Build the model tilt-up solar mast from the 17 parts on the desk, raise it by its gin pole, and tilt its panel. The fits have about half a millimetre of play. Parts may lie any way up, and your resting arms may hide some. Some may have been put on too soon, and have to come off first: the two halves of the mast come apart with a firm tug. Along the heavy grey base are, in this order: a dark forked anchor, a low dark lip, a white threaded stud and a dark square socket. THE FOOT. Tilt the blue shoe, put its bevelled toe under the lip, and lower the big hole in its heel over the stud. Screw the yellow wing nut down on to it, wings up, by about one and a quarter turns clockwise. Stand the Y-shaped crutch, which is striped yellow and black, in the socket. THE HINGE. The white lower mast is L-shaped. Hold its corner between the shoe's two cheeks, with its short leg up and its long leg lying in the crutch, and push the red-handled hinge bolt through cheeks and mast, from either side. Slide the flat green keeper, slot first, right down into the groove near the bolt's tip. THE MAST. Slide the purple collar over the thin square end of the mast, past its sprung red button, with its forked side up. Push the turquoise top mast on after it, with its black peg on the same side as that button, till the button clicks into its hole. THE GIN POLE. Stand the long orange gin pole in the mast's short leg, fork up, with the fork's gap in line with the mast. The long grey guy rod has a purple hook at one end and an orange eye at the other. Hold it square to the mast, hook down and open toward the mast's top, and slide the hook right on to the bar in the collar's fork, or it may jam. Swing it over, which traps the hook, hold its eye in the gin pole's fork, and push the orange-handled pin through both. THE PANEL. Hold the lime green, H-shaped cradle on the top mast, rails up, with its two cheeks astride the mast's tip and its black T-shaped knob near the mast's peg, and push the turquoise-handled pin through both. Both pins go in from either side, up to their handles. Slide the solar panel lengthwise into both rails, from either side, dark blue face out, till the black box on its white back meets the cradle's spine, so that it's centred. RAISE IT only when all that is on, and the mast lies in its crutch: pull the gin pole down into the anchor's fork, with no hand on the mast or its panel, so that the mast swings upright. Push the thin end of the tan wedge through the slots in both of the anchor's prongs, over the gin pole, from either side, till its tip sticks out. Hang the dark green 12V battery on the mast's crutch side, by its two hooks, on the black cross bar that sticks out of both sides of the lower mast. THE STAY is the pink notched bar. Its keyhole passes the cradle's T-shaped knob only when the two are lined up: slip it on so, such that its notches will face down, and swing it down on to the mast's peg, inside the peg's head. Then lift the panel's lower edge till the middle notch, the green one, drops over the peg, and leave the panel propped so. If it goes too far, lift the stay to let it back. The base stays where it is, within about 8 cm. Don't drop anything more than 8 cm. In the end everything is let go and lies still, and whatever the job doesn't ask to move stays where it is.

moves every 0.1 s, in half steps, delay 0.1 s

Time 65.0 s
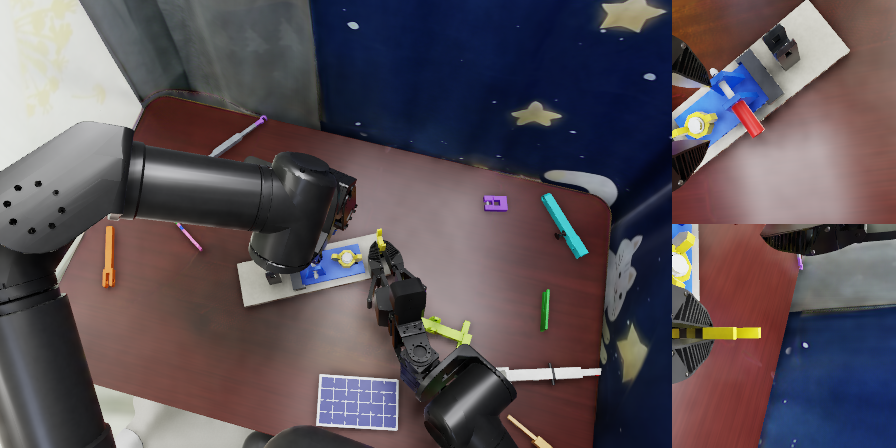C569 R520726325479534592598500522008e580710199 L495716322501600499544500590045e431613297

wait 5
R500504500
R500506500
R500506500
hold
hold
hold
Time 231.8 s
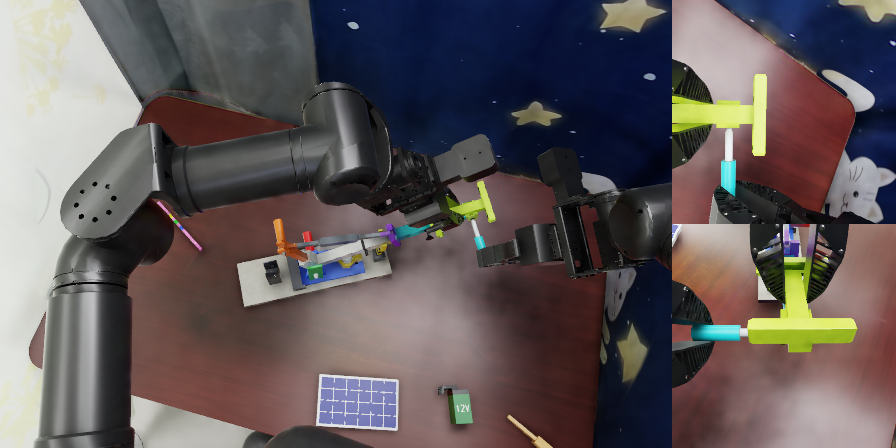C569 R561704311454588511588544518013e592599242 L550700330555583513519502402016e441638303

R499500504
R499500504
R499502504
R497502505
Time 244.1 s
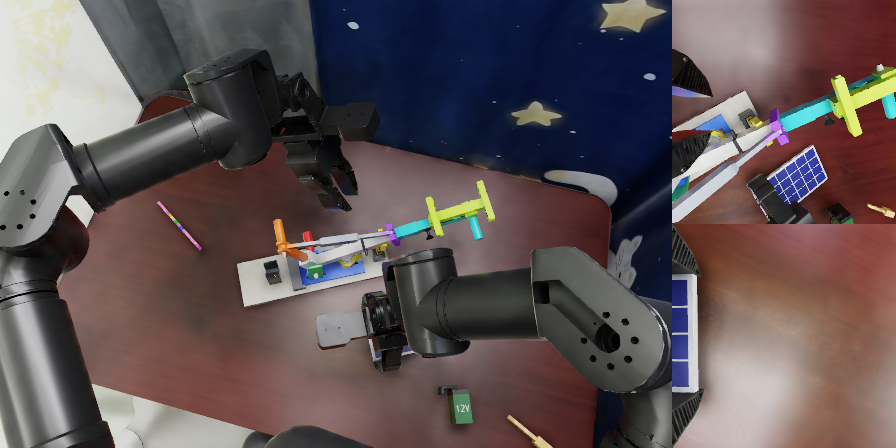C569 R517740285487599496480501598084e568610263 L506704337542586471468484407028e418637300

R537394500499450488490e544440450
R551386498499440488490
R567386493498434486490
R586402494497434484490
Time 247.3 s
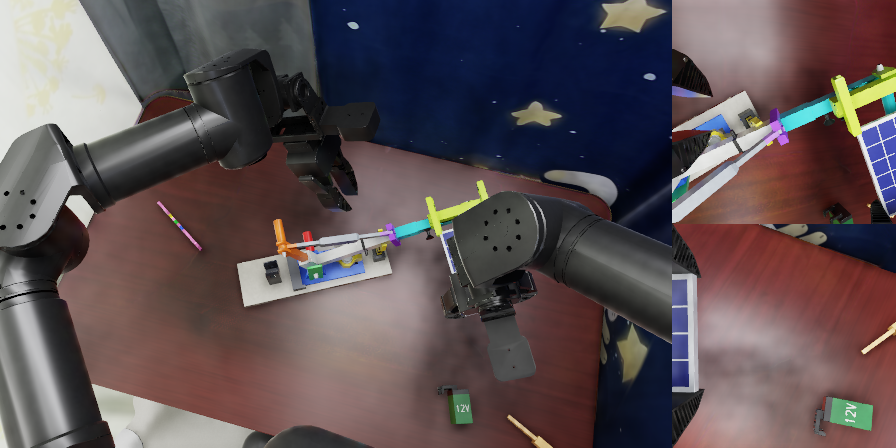C569 R562703293532595504407532481084e585598247 L506704337542586471468484407028e418637300

R498500507
hold
hold
hold
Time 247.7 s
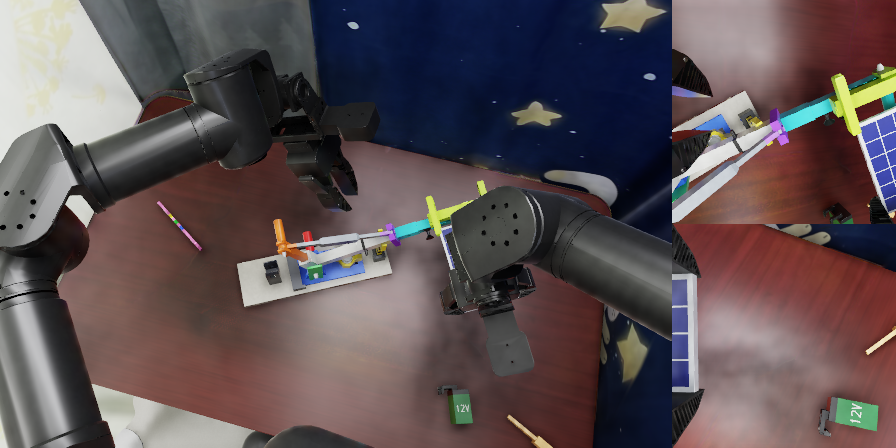C569 R561703294532595504407532481084e584598248 L506704337542586471468484407028e418637300

R497500511
R494500523
R494500529500502500490
R494500529
R494500529
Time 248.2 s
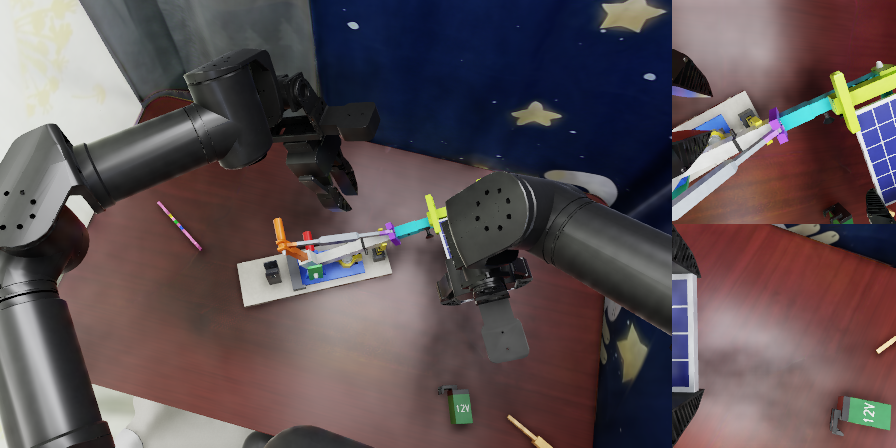C569 R560703298532595504407532481084e582599251 L506704337542586471468484407028e418637300

R494500529e499524517
R494500529e503526518
R492502529
R494502529501502502490
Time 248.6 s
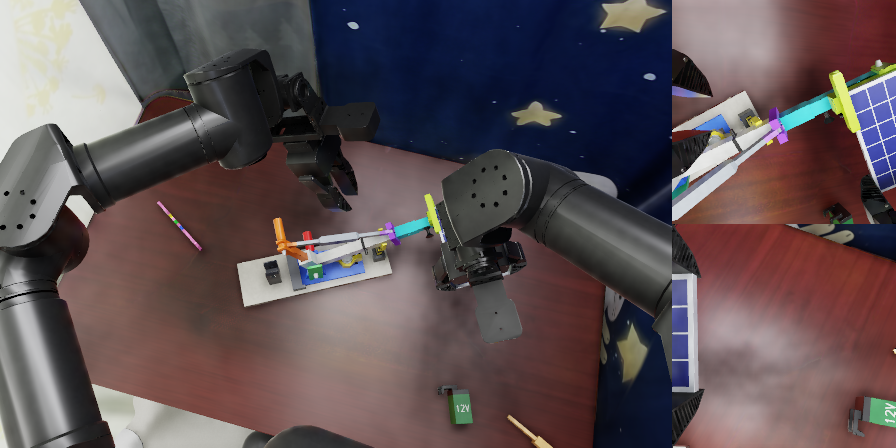C569 R559703304532595503407532481084e580603254 L506704337542586471468484407028e418637300

R494500529
R494500529
R491502534e495528518
R490502538e497534520
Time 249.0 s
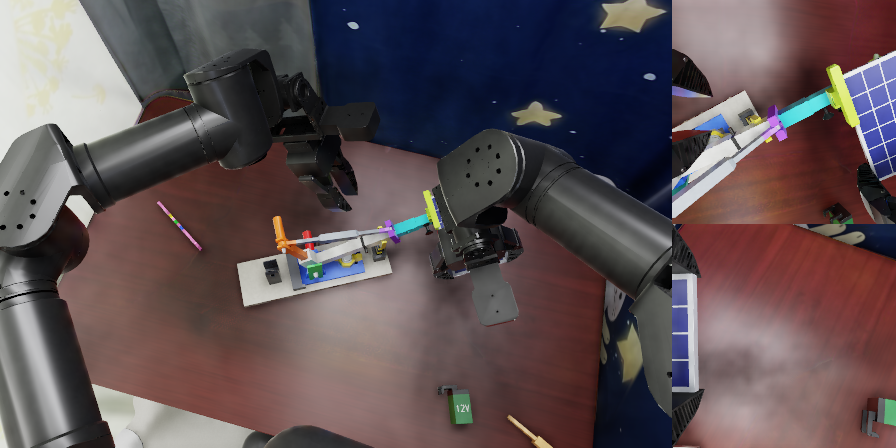C569 R559702309532595502407532480084e577606257 L506704337542586471468484407028e418637300

R488506537503504503490
R486506537505504503490
R483504536
R484506523e494524514
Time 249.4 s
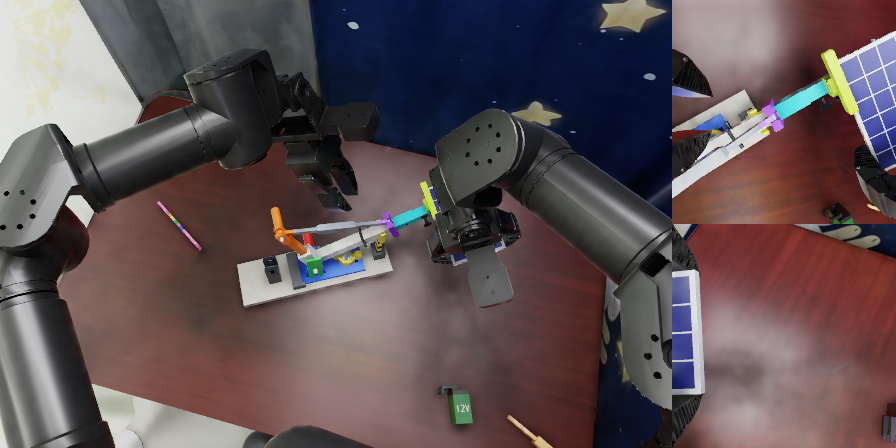C569 R558702315533594503408533481084e575611261 L506704337542586471468484407028e418637300

R486508510e502520508
R487510504500504506490
R486508502
R486508502
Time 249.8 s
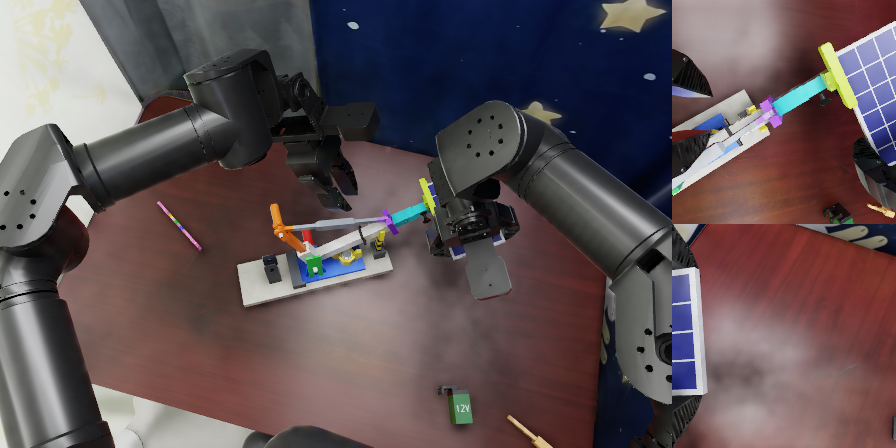C569 R558702317533594504408534482085e575613262 L506704337542586471468484407028e418637300

R486508502
R486508502
R488508501
R488508501
R486508502
R486508502
R488508501
R488508501
R493506498503500503490
R500506494504500501490
R502508491507500502490
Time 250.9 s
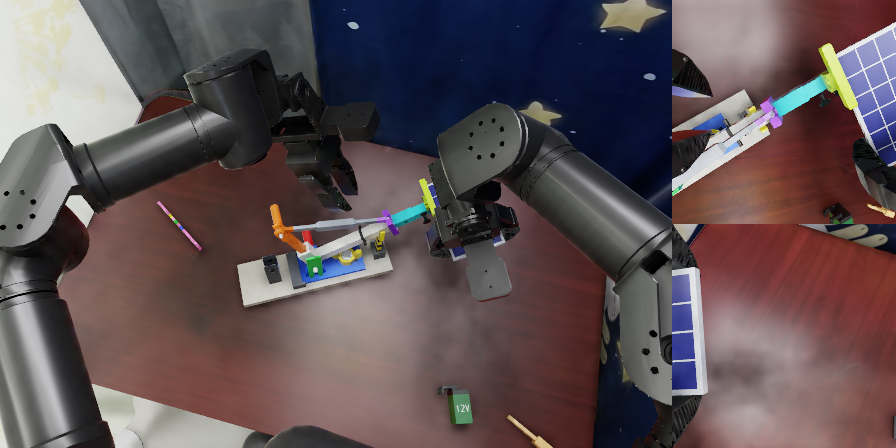C569 R558702316533594505407533482084e577612261 L506704337542586471468484407028e418637300

R501510489509500504490
R501512489509500504490e544508481
R499510490509500504490e543510481
R499512490512502505490
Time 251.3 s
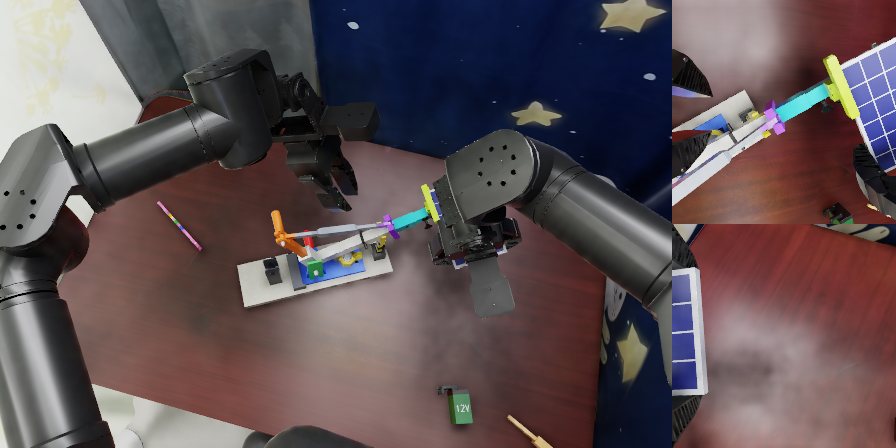C569 R559704314532594510407533484084e583612257 L506704337542586471468484407028e418637300

R499512490511502503490
R500510494509500504490
R499508496509500504490
R499506496507500502490
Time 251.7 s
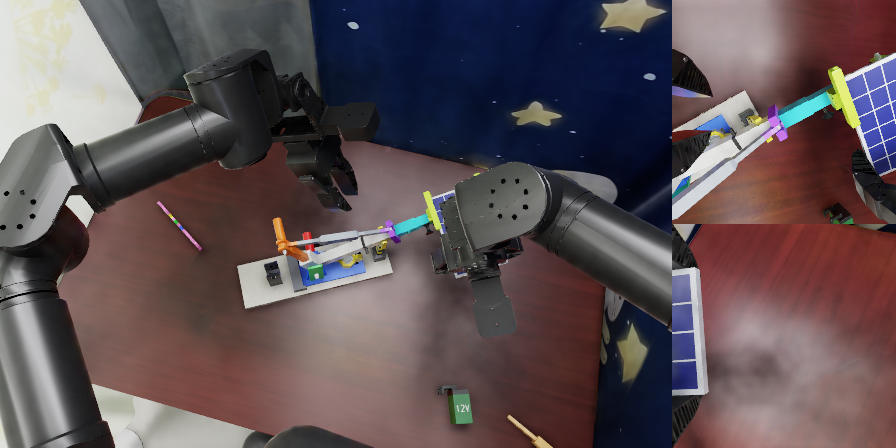C569 R560706311530594516406532486084e590613254 L506704337542586471468484407028e418637300

R498506499507500502490
R498504501
hold
hold
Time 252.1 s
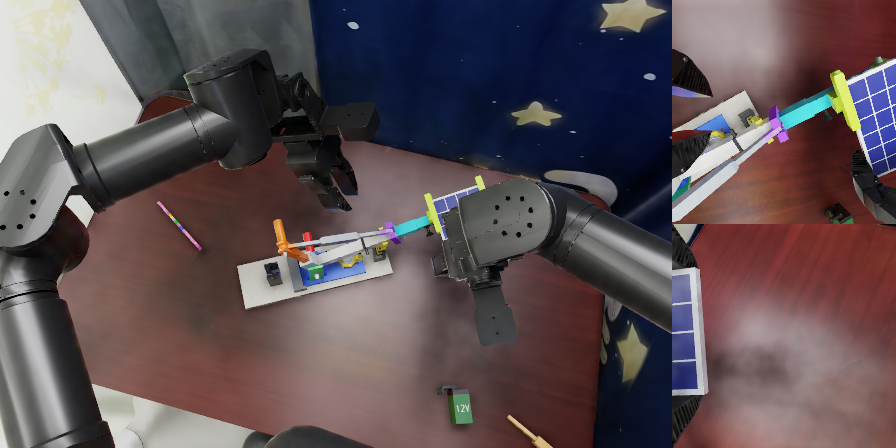C569 R560707311529594519406532487084e592613252 L506704337542586471468484407028e418637300

hold
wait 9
R500502500500500500514
R500500500500500500510
R500500494500500500508
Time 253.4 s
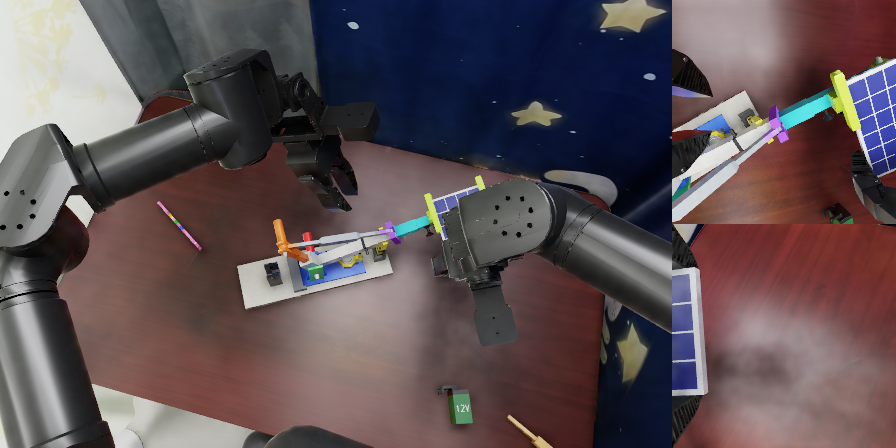C569 R560707311529594519406532487087e592613252 L506704337542586471468484407028e418637300

R503500489498498501505
R506496471496496499500
R509494458496496499500
R510494449496494499500
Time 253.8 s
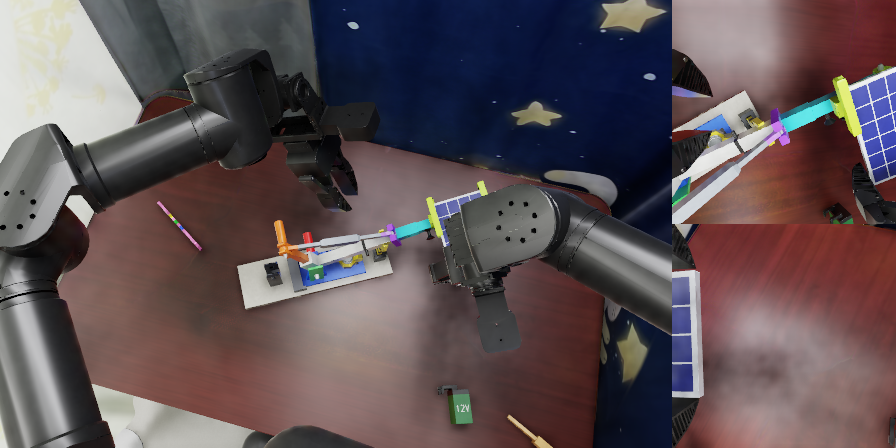C569 R560706307529594518406532485094e594612250 L506704337542586471468484407028e418637300

R512492447496494499500
R505490467498496499460
R501488487499498498460
R499488496500500500460
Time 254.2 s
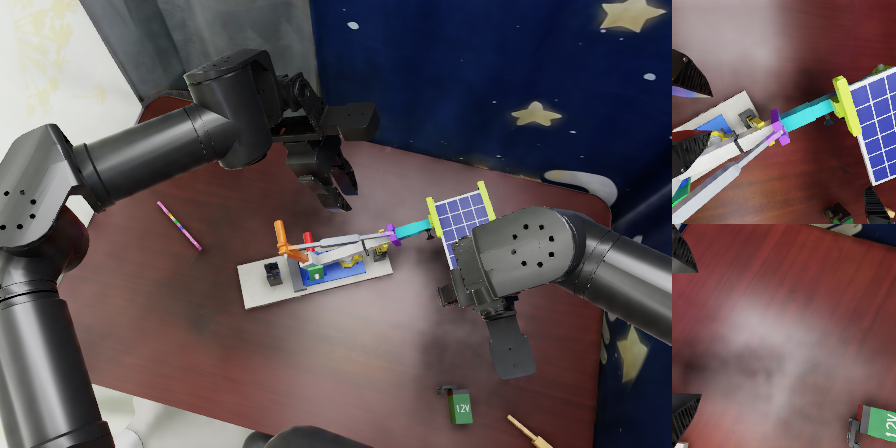C569 R561704299529594517407532481081e597611246 L506704337542586471468484407028e418637300

R494490495498500501460
R487498491497500505460
R481502491497500505460
R470506484495500512470
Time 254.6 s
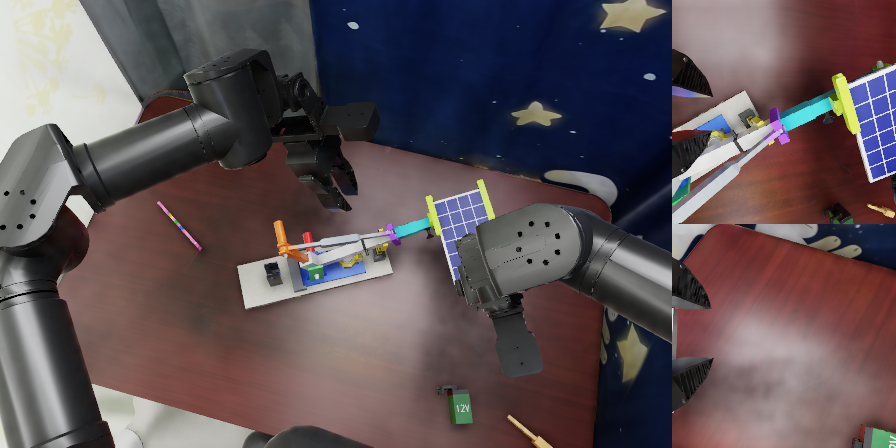C569 R565701300534592519409538482034e598609245 L506704337542586471468484407028e418637300

R465508485495498512481
R454512478492498517490
R457512481494498514494e493496504
R460512483494498514494e492494507
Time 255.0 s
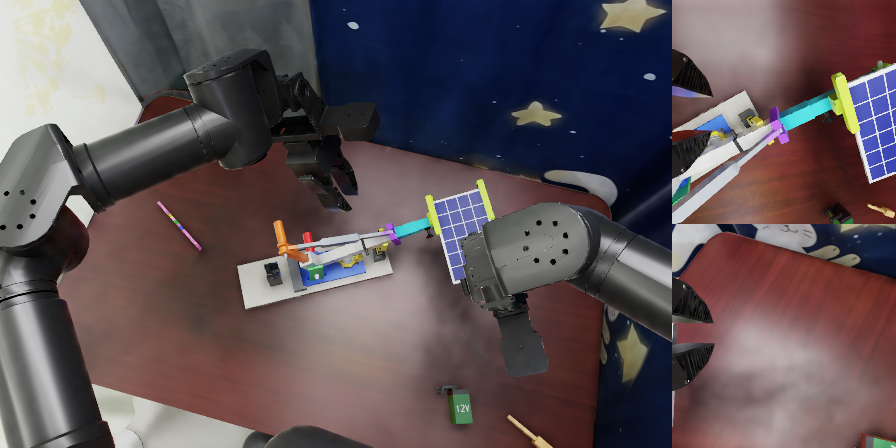C569 R567700300535592519409538484016e598609244 L506704337542586471468484407028e418637300

R460512484493496512494
R462514484493496512504
R463514486495498512500
R461514486495498512500
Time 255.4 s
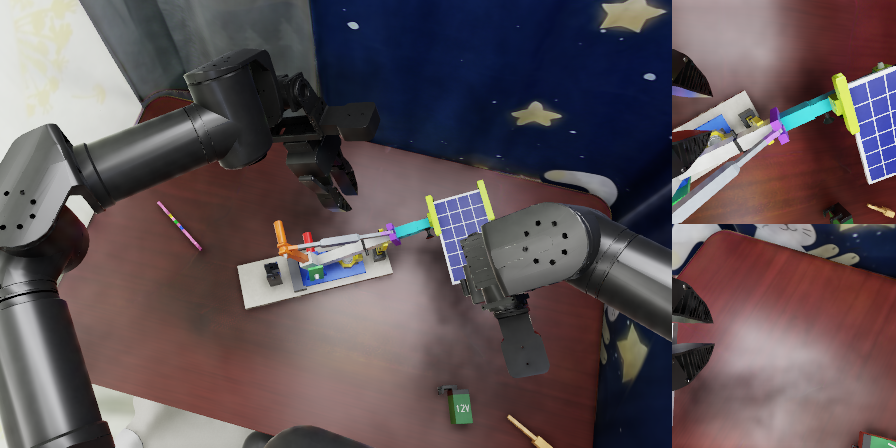C569 R567700300535592519409538483016e598608244 L506704337542586471468484407028e418637300

R461514486495498512500
R461514486495498512500
R461514486495498512500
R461514486495498512500
R461514486495498512500
R461514486495498512500
R500500500500500500500
hold
R496512499
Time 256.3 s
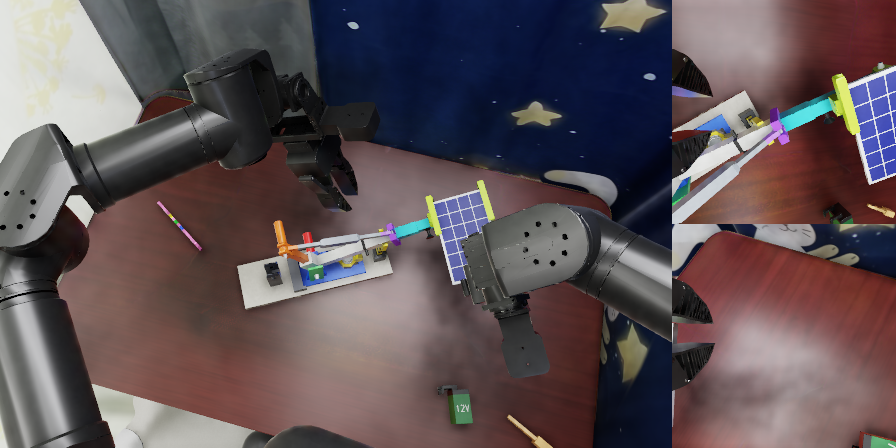C569 R567699300535592519409538483014e598608244 L506704337542586471468484407028e418637300

R494514500
R493512496
R490508495
R490508495
